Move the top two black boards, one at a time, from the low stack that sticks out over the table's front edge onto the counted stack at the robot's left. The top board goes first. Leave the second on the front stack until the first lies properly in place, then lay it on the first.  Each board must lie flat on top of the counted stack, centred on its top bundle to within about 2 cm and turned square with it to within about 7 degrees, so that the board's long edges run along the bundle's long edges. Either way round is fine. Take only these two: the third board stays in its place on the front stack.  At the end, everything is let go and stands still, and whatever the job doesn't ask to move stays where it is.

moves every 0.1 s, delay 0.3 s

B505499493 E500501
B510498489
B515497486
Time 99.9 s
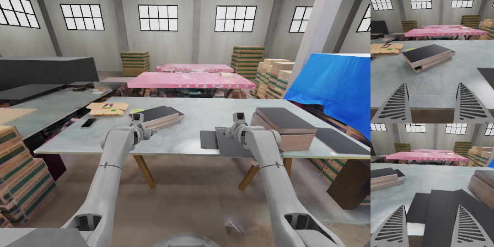C528 R565608443505542591600495497119e552590287 L445611441499542591600501501119e436590286 E500527

B519496484
B520495483
B521494483
B521494483
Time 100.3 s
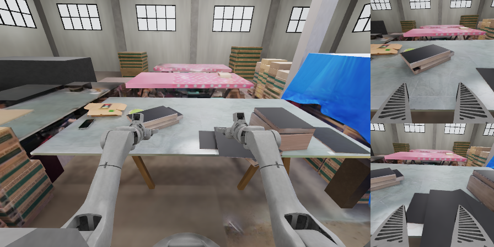C528 R564611443505542590600495496119e550593286 L444614442500542591600501500119e434592286 E500527

B521494482
B522494482
B522494482
B522494483
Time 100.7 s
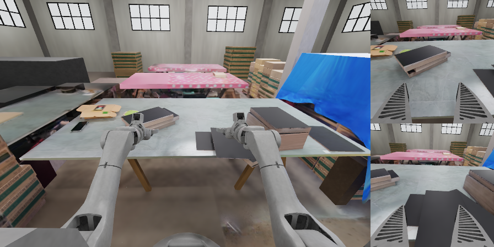C528 R565609442504542591600495498119e554591286 L446613440498542591600501501119e438591285 E500527

B522494483
B522494483
B521494483
B521494483
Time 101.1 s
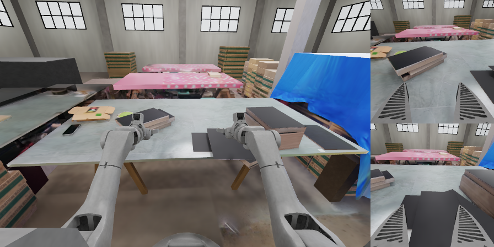C528 R567611444504542591600495497119e555593287 L448614441499542591600501501119e439593286 E500527

B521494483
B521494483
B522494482
B522494482
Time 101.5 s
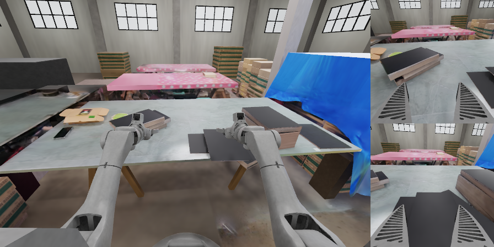C528 R567612443505542590600495497119e554594287 L447615442499542591600501501119e438594286 E500527

B522494482
B522494483
B522494483
B522494483
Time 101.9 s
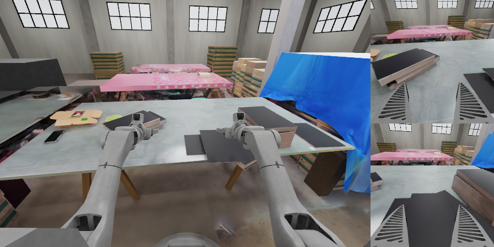C527 R566608445505542590600495497119e553590289 L446611444499542591600501501119e437589288 E500527

B522494483
B522494482
B522494482
B522494483
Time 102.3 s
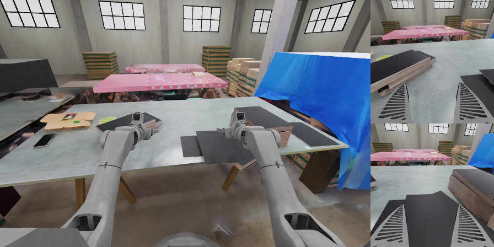C528 R563610441505542590600495496119e549592285 L443613440499542591600501500119e433592285 E500527

B522494483
B521494483
B521494483
B521494482
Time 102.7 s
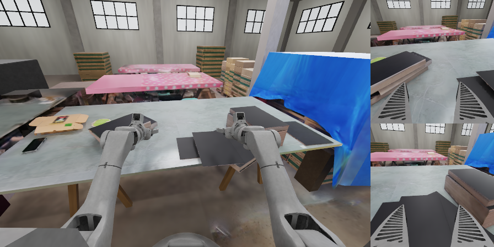C528 R565612442504542591600495498119e553594285 L445615440498542591600501501119e437593284 E500527

B522494483
B522494483
B522494483
B522494482
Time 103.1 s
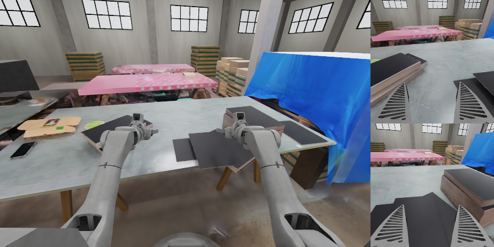C528 R563614439504542591600495498119e552595282 L444617436498542591600501501119e436595281 E500527

B522494482
B522494482
B522494483
B522494483
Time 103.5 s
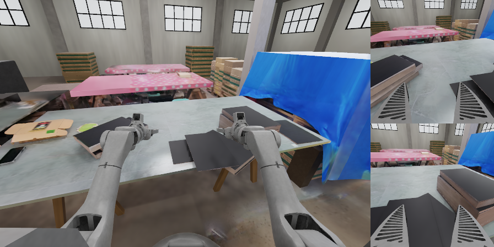C528 R565611443505542590600495497119e552592286 L446614441499542591600501500119e436592286 E500527

B522494483
B522494483
B522494483
B522494483
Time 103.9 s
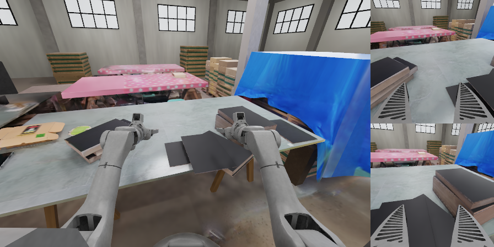C528 R565610443505542590600495497119e553592286 L446613441499542591600501501119e437591286 E500527

B522494482
B522494482
B522495482
B522495483
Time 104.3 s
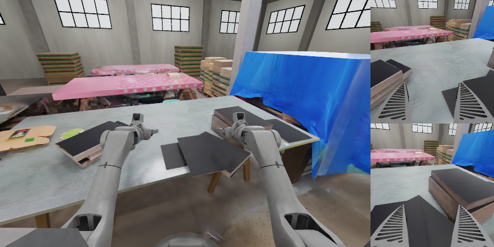C528 R561613444505542590600495496119e548595288 L442616443500542591600501500119e432594288 E500527

B522495483
B522494483
B522494483
B522494482
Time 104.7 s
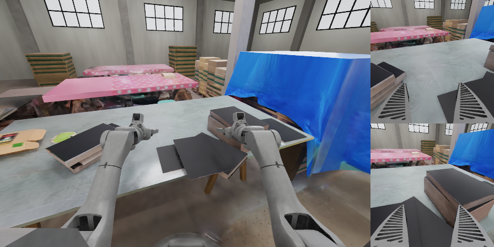C528 R566607443505542590600495497119e552589286 L446610442499542591600501500119e436588286 E500527

B522494483
B522495483
B522495483
B522495483
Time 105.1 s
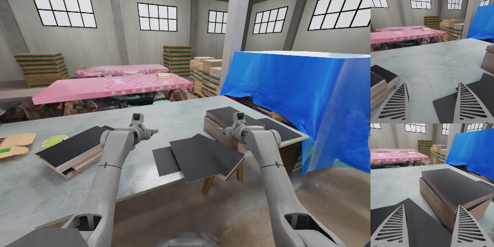C527 R566609444505542591600495497119e554591288 L446612442499542591600501501119e438591287 E500527

B522494482
B522494482
B522494482
B522494482
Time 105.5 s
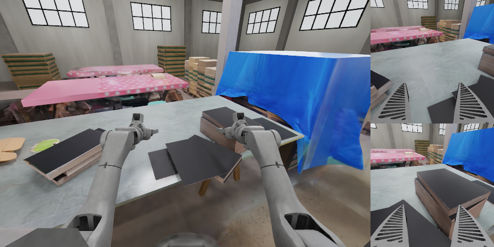C529 R565614442505542590600495496119e552595286 L446617441500542591600501500119e436595286 E500527

B522495483
B523495483
B523495483
B523495483
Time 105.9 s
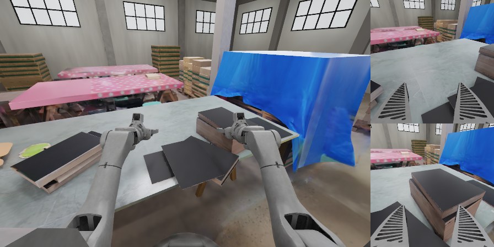C527 R566606446504542591600495498119e555588290 L446609443498542591600501502119e439588288 E500527

B522495483
B522495483
B522494482
B522494482
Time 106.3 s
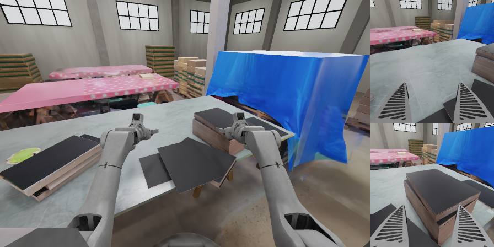C528 R567612442504542591600495498119e557593285 L448615439498542591600501502119e441593283 E500527

B522494482
B522495483
B522495483
B522495483
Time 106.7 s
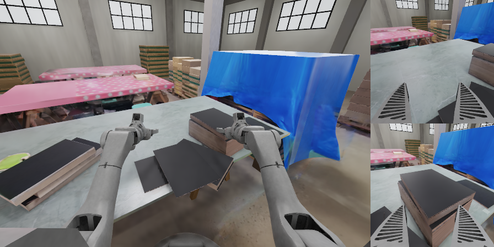C528 R566611442505542590600495497119e553592285 L446614440499542591600501501119e437592285 E500527

B523495483
B523495483
B523495482
B523495482
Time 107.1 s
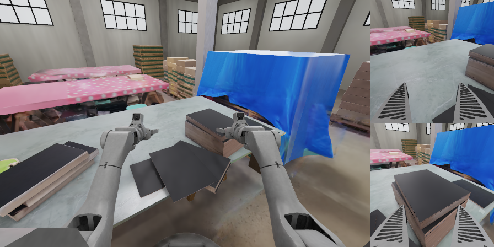C528 R567613442504542591600495498119e556594286 L447616440498542591600501502119e440594284 E500527

B522495482
B522495483
B522495483
B522495483
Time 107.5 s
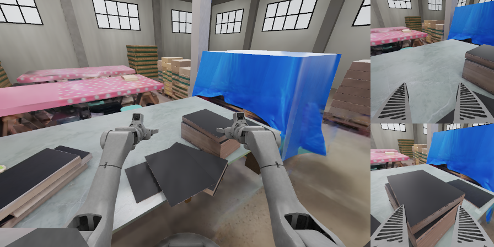C529 R563611438505542590600495497119e551593282 L444614437499542591600501501119e435592281 E500527

B522495483
B522495482
B522495483
B523495483
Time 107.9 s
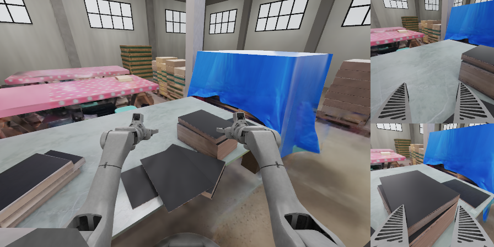C527 R564609443504542591600495497119e552591286 L444612441499542591600501501119e436591285 E500527

B523495483
B523495483
B523495482
B522495482
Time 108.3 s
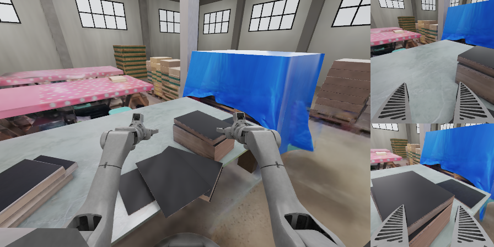C528 R566609445505542591600495497119e553591288 L446612443499542591600501501119e437590287 E500527

B522495482
B522495483
B517496488
B513497493
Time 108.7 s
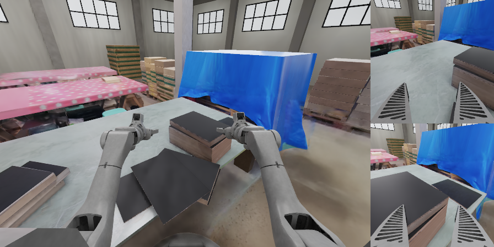C528 R565610443505542590600495496119e552591287 L446613443500542591600501500119e436591287 E500527

B508498496
B505499498
hold
hold
